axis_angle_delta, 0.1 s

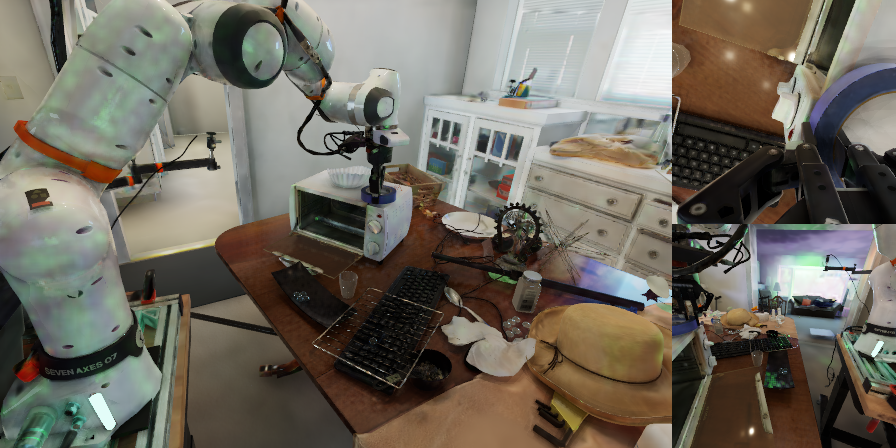R 632 355 221, -1 0 -100, 57 82 0, 17. Camera 214 -483 593, 30 85 -44, 95 -33 1

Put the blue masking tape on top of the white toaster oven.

position: 0.1 -0.2 0.1; rotation: -0.90 -0.43 0.04 0.4; gripper: 0.6
